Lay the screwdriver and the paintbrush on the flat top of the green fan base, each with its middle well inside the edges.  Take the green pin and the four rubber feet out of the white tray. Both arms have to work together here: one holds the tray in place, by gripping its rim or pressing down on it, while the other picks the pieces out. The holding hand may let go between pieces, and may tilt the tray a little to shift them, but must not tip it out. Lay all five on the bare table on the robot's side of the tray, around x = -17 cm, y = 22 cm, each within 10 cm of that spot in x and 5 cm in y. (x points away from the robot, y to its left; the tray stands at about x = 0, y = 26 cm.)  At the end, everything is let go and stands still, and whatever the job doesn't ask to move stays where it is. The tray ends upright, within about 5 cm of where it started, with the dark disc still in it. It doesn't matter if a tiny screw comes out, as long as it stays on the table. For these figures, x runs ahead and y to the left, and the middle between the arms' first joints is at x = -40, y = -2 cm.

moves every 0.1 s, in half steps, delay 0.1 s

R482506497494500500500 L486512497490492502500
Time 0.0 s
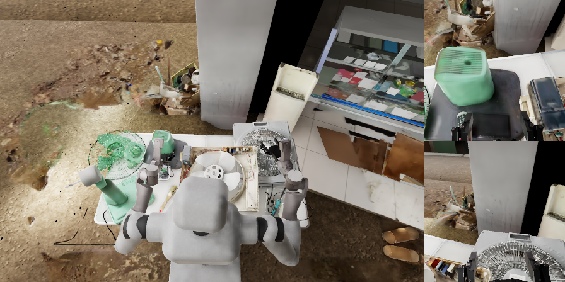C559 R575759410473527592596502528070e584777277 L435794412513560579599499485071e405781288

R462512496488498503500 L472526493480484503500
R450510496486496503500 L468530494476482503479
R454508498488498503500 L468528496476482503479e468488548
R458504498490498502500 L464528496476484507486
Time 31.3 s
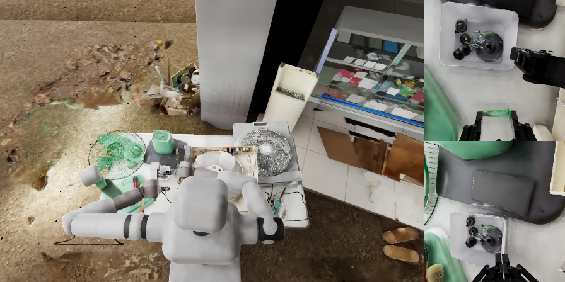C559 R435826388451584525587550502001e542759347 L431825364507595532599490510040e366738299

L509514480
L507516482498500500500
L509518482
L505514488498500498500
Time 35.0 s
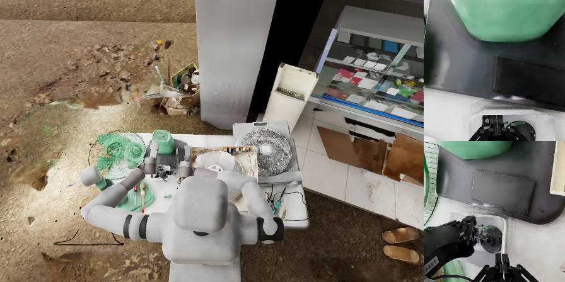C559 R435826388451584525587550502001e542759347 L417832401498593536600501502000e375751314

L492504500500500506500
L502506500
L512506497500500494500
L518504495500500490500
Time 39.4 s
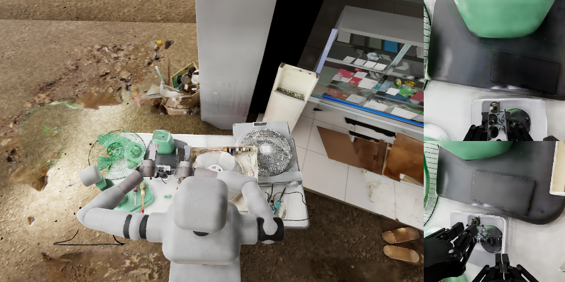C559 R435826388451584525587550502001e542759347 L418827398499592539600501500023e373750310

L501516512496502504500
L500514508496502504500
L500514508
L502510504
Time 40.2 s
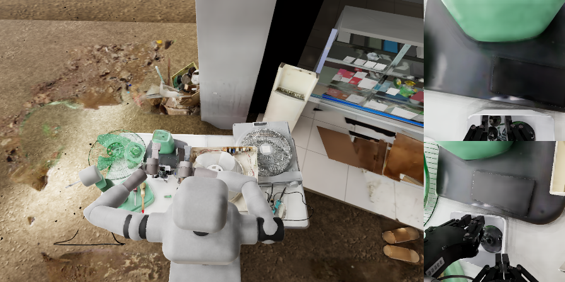C559 R435826388451584525587550502001e542759347 L418832401496593536600504500023e376754314

L500502502500502500492
L500500502500502500492
L500500500500502500492
L498500500500500502495
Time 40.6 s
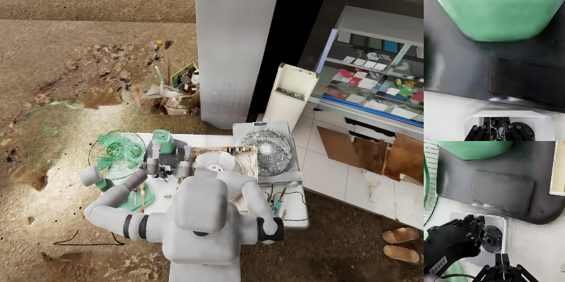C559 R435826388451584525587550502001e542759347 L419833401496593536600504499017e377754314

L498500500500500502495
L500500500500502500506
L502470494
L499440488500502498500
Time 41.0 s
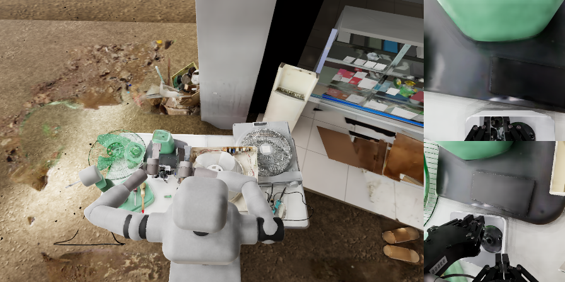C559 R435826388451584525587550502001e542759347 L419832401496593536600504499017e376753314

L499422488
L498450494
L501478470502504498500
L503496438502506498500
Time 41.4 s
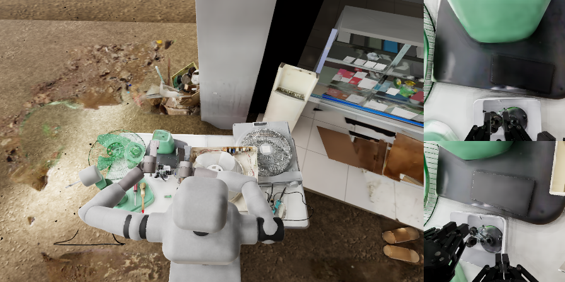C559 R435826388451584525587550502001e542759347 L419822398498593537600503498017e373748311

L500500426502504498500
L508506424500504496500
L510508425
L513510427500502498500
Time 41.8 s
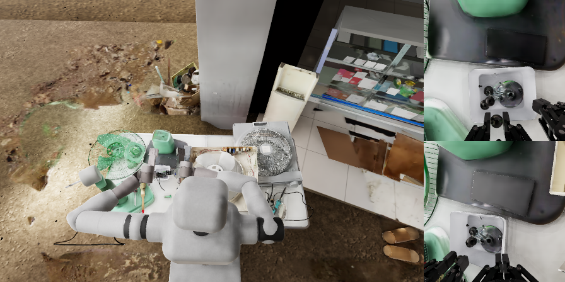C559 R435826388451584525587550502001e542759347 L420821385501593538600501495017e367741304

R498492496490500504500 L521522433
R496482490482500509500 L527536435
R496476496480502509500 L531540436
R496470496475502511500 L527546445
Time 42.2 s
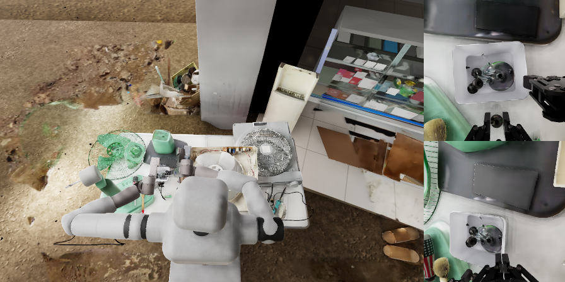C559 R434825385448584517585553499001e542759347 L423825373501592539600501494017e366738299

R494466494471502513500 L520550455
R496476504482502509500 L513536471
R498482504482502509500e491518484 L505516486
R496480498475502511500e485522479
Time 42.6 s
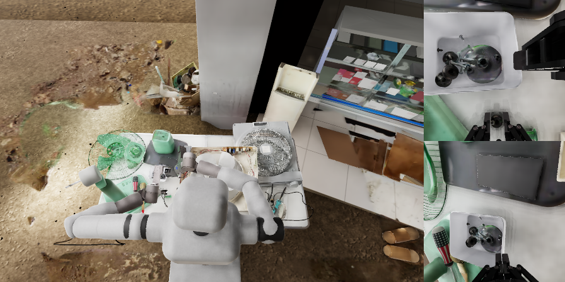C559 R433820384442582503581558489001e543759347 L427833366502593538600501493017e367741298

R496488498480504509500 L502502498500500498514
R498496502492502502500 L502502498500500498509
L498500500500498500505
hold
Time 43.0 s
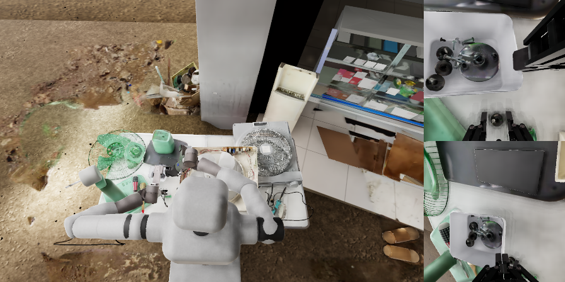C559 R433818383439579495579559483001e541761345 L427833366502593538600500493027e367741298

R500496504
R500496504
hold
hold
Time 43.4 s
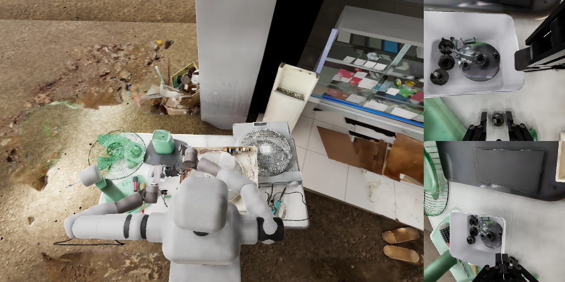C559 R433818383439579495578559483001e541761345 L427833366502593538600501494026e367741298

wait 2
R502508504514500495500
R504516508527500489500
R504524506531500488500
R504526504526498491500
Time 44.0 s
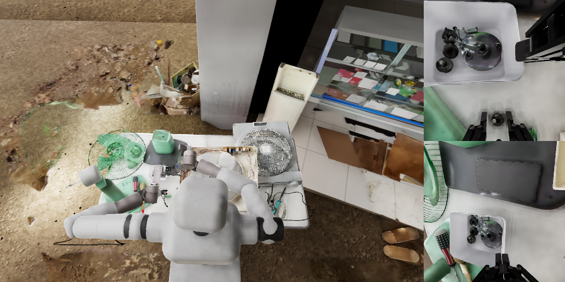C559 R434820386443582506581557489001e541761345 L427833366502593538600500494026e367741298

R506524502520498491500
R502520502516500493500
R500516500512500495500
R502516500512500495500
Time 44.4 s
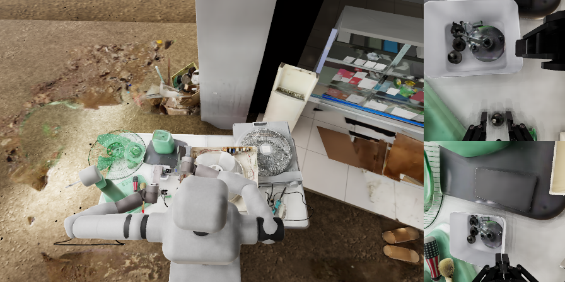C559 R435824387448584518585553498001e542762344 L427833366502593538600500494026e367741298

R500514502514498495500
R500516500512498495500
R500512498508500498500
R500506496
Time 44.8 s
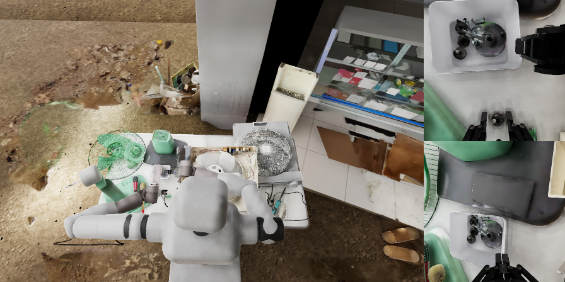C559 R435826389451583524586550502001e541762344 L427833366502593538600500494026e367741298

R498502494
R500502496
R500504496
R500504496
hold
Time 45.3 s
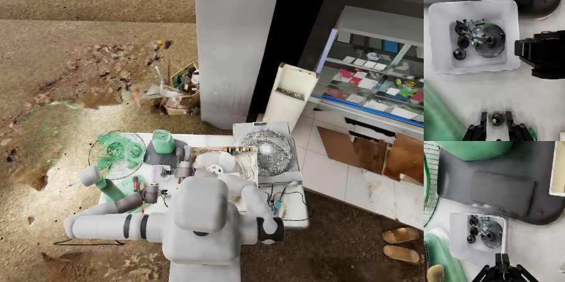C559 R435826388451583525586551502001e541763344 L427833366502593538600500494026e366741298

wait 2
L493470516498500500500
L486438533494498500500
L475440559492498502492
L473462571490496502492
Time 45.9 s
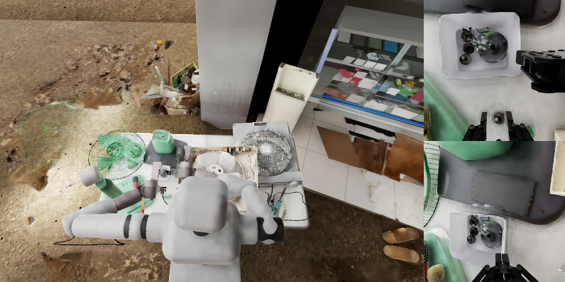C559 R435826388450583525586551502001e542763344 L425827369502594533600499496025e366740300

L475478567492496500485
L479488569494498500487
L477496571494498502489
L481500565496498502493
